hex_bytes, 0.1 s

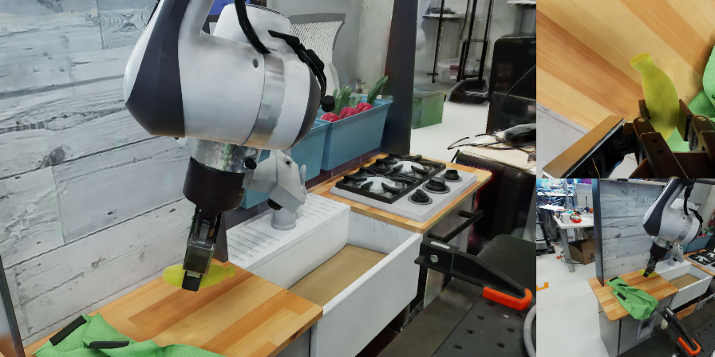R -99 366 558, -25 97 -1, 1 -1 -100, 25. Camera 445, 0 38 93, 100 0 0

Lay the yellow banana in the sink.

83F7C97F3821800860FFE
